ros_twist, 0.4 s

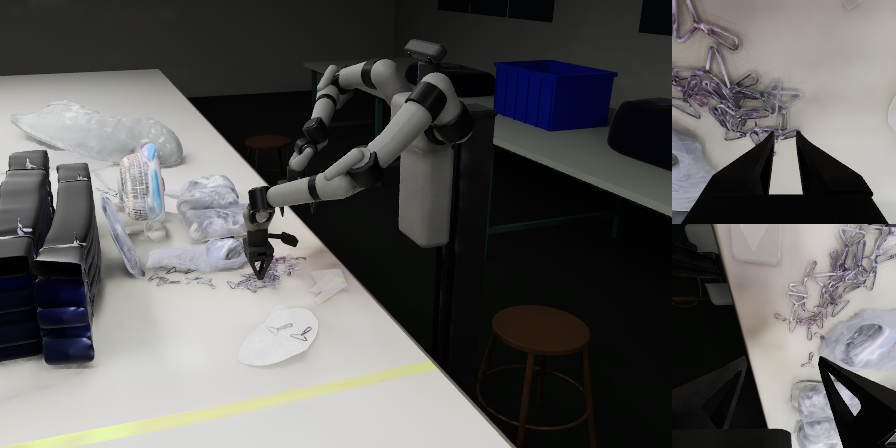R 306 -189 152, 0 -1 -100, 100 -3 0, 89. L 468 -19 44, 0 0 -100, 1 100 0, 27. Camera 857 1705 830, -31 -89 -34, -94 33 0

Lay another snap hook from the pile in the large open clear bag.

right_twist: {linear: {x: 0.000, y: 0.000, z: 0.000}, angular: {x: 0.00, y: 0.00, z: 0.00}}
right_gripper: {position: 0.089}
left_twist: {linear: {x: -0.001, y: -0.010, z: -0.043}, angular: {x: 0.00, y: 0.00, z: -0.07}}
left_gripper: {position: 0.028}
